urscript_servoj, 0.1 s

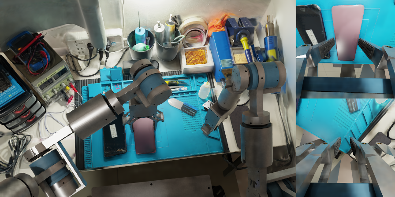R joints 123 -104 -91 -94 -14 127 -34, 361 -202 59, 0 0 -100, 57 -82 0, 28. L joints -126 -112 151 -64 -25 102 -66, 406 17 20, -7 1 -100, -1 -100 -1, 70. Camera 59 39 1000, 42 -5 -90, -11 -99 0
servoj([2.1472, -1.8163, -1.5946, -1.6427, -0.2391, 2.2211, -0.6015]) # right
rq_move(178) # right
servoj([-2.1942, -1.9597, 2.6353, -1.1229, -0.4408, 1.7802, -1.1460]) # left
rq_move(64) # left

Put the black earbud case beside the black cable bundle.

rq_move(179) # right
servoj([-2.2081, -1.9627, 2.6276, -1.1473, -0.4506, 1.8125, -1.1549]) # left
rq_move(143) # left
